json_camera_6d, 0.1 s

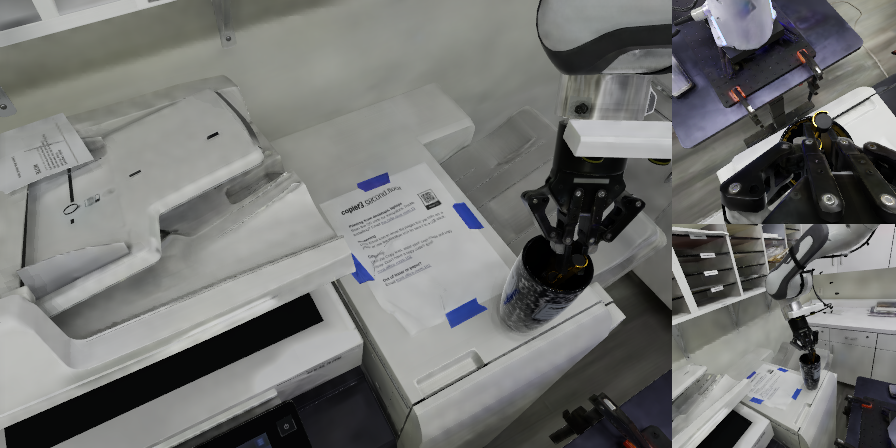R 280 45 608, -1 95 32, -100 -2 3, 14. Camera 692, 0 -57 -82
{"arm": {"position": [0.280, 0.045, 0.608], "rotation": [-0.038, 0.323, -0.946, -0.999, -0.025, 0.032], "gripper": 0.014}}

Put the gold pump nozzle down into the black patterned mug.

{"arm": {"position": [0.281, 0.049, 0.613], "rotation": [-0.037, 0.344, -0.938, -0.999, -0.036, 0.026], "gripper": 0.034}}
